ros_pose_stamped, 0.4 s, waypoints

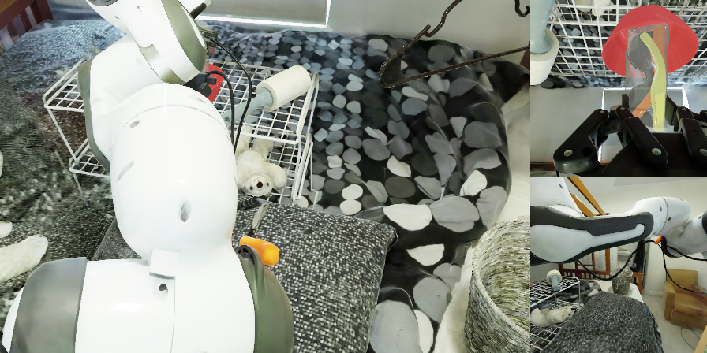R 462 752 441, 51 51 -69, -70 71 0, 45. Camera 150 -3 900, 37 59 -71, 84 -54 -1
pose: {position: {x: 0.4623, y: 0.7518, z: 0.4411}, orientation: {x: -0.350, y: 0.849, z: 0.152, w: 0.365}}
gripper: {position: 0.0449}

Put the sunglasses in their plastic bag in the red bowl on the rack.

pose: {position: {x: 0.4631, y: 0.7510, z: 0.4409}, orientation: {x: -0.349, y: 0.850, z: 0.151, w: 0.365}}
gripper: {position: 0.0820}
